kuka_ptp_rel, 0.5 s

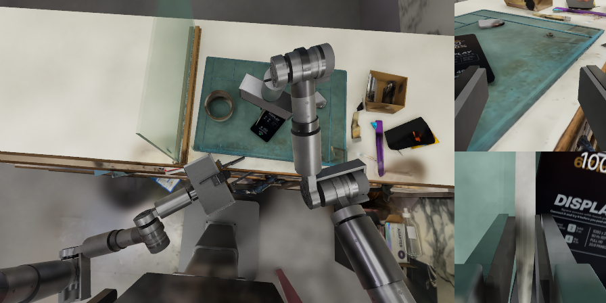R joints 155 -107 -100 -65 -5 123 40, 532 -120 311, 16 -6 -98, -39 -92 -1, 8. L joints -80 -86 164 -121 30 34 -19, 342 -67 326, 53 -84 -15, -85 -53 -1, 40. Camera 250 -24 997, 20 1 -98, 8 -100 0

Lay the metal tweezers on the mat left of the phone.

R: PTP_REL {A1 -0.40, A2 -2.50, A3 -2.24, A4 7.57, A5 0.77, A6 -7.21, A7 4.11}
R: GRIP(0.0)
L: GRIP(40.5)
